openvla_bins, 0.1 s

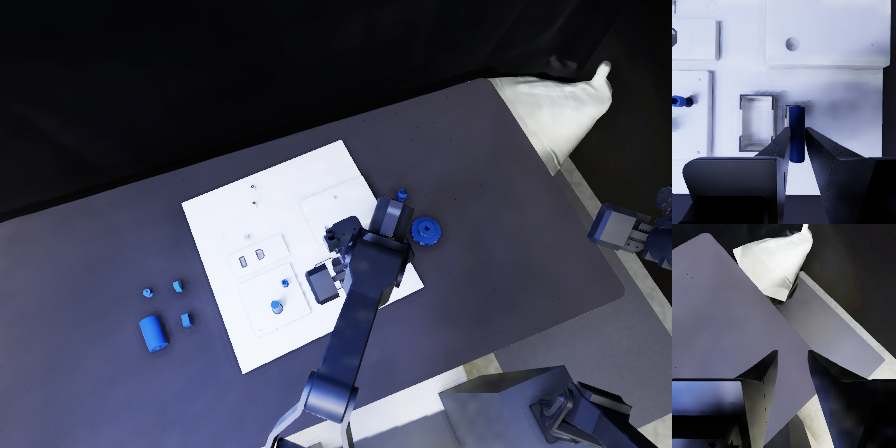R 487 14 656, 19 -19 96, 94 31 -13, 28. L 32 78 766, -15 7 99, 90 -40 16, 11. Camera 799, 0 -39 -92

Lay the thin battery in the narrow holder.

128 128 128 128 128 128 84 127 129 130 128 128 128 20
